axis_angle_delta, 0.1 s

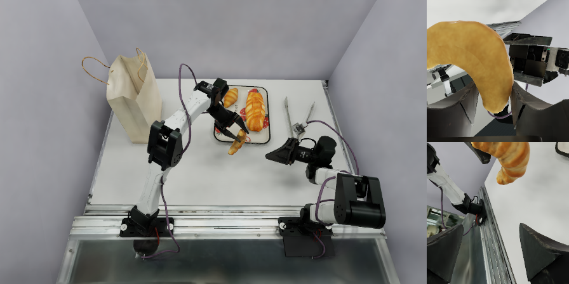R 236 -163 158, 32 94 -4, 50 -21 -84, 70. L 310 -61 185, -32 -67 -67, 61 -69 40, 36. Camera -168 64 963, 50 -1 -87, -1 -100 1

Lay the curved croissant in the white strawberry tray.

right gripper: 6.9
left position: -2.1 -2.1 2.2; rotation: -0.78 0.61 -0.16 11.5; gripper: 2.9
